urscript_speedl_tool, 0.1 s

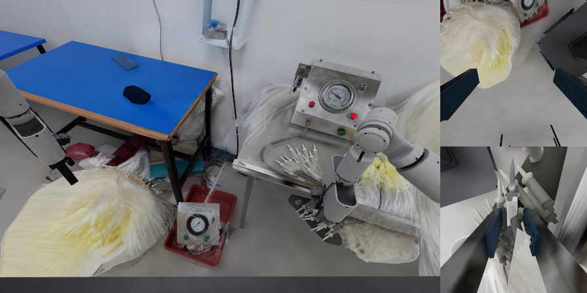R 318 626 307, 0 100 0, 27 0 96, 24. L -435 472 352, -1 100 -4, 77 -2 -64, 94. Base. Camera 601, 0 73 68, 100 0 0

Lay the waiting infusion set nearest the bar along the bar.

speedl(in_tool([-0.001, 0.004, -0.062, 0.00, 0.00, 0.00]), a=5) # right
rq_move(189) # right
speedl(in_tool([0.000, 0.000, 0.000, 0.00, 0.00, 0.00]), a=5) # left
rq_move(0) # left
set_base([0.000, 0.000, 0.00])
